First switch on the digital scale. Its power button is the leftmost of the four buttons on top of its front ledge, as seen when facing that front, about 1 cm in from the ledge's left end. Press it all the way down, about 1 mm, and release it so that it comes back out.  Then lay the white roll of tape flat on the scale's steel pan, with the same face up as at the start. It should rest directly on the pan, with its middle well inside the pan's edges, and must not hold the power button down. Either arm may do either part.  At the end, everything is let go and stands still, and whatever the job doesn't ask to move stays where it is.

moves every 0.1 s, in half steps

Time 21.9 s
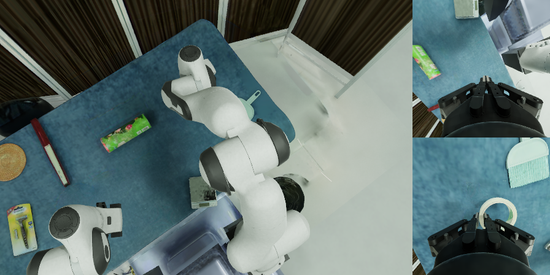C575 R487811378500600499549499413012e522683287 L421767251500600500510500401001e454674139

R506484412
R506484409
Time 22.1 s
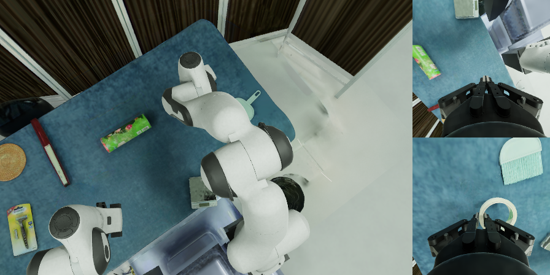C575 R487811373500600499549499413012e523680284 L421767251500600500510500401001e454674139

R506486401
R504486418
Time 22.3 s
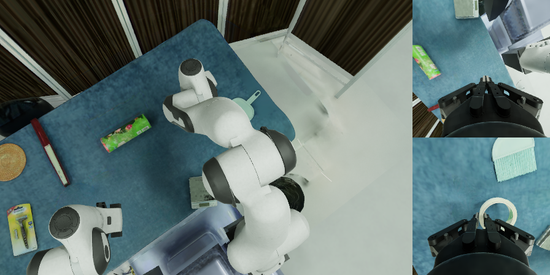C575 R488811366500600499549499413012e524678280 L421767251500600500510500401001e454674139

R502486416
R502484414
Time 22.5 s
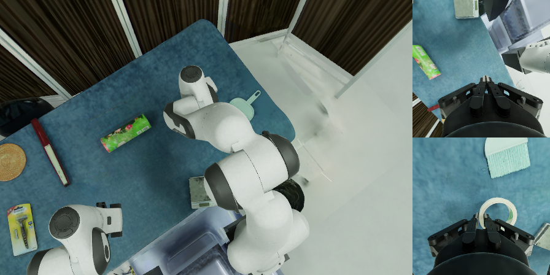C575 R488811360500600499549499413012e525675277 L421767251500600500510500401001e454674139

R503486404
R502486422
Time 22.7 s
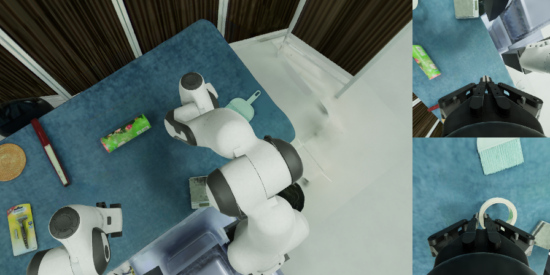C575 R489811354500600498549499413012e526673274 L421767251500600500510500401001e454674139

R501484418
R501484415
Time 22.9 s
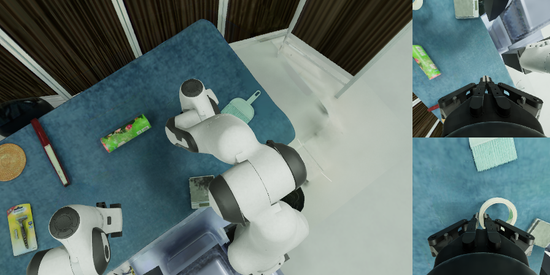C575 R489811348500600498549498413012e527671270 L421767251500600500510500401001e454674139

R501486407
R500486425
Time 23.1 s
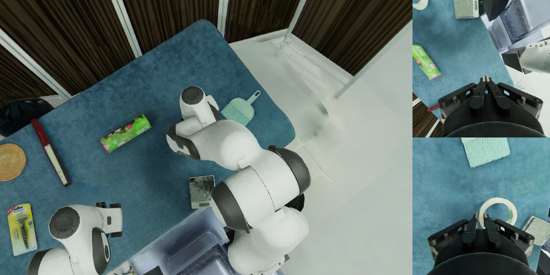C575 R489811342500600498549498413012e528670267 L421767251500600500510500401001e454674139

R501486421
R501484418
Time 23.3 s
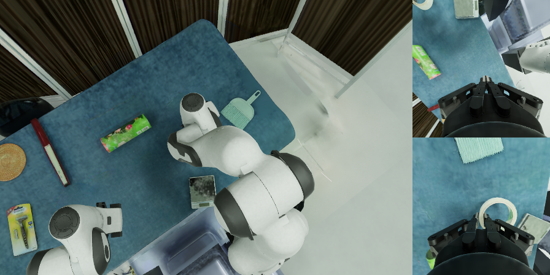C575 R490811336500600498549498413012e530668264 L421767251500600500510500401001e454674139

R499486408
R498486426
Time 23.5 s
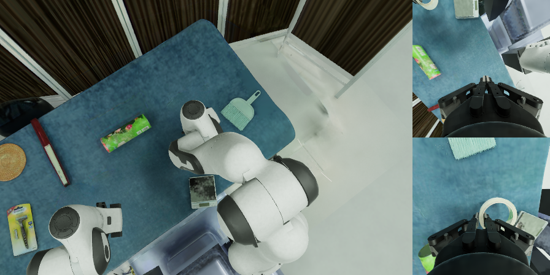C575 R490811330500600498549498413012e531667260 L421767251500600500510500401001e454674139

R499484422
R499484419
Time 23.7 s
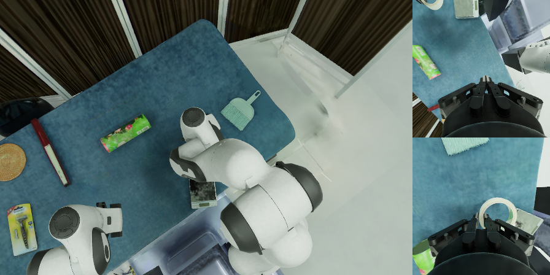C575 R490811324500600498549498413012e533666257 L421767251500600500510500401001e454674139

R501486409
R500486428
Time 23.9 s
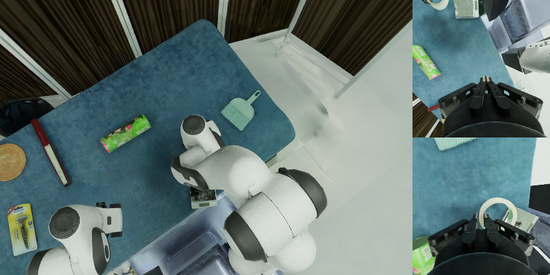C575 R491811318501600498549498413012e535665253 L421767251500600500510500401001e454674139

R500486425
R499486422
